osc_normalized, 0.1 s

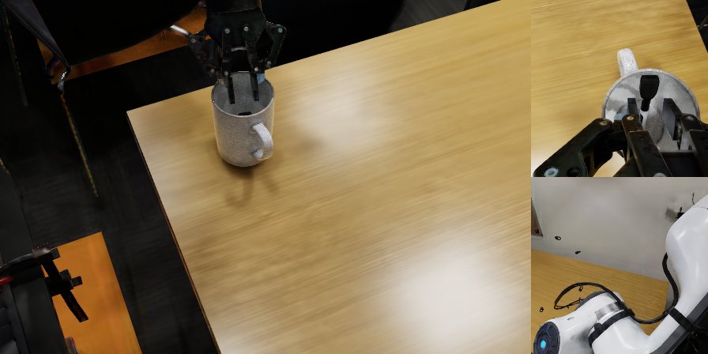R 541 145 122, -16 -57 -81, -96 29 -1, 30. Camera 288 -441 798, 26 53 -81, 90 -44 0

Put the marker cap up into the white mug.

[0.013, 0.043, 0.081, 0.000, 0.000, 0.000, 0.33]
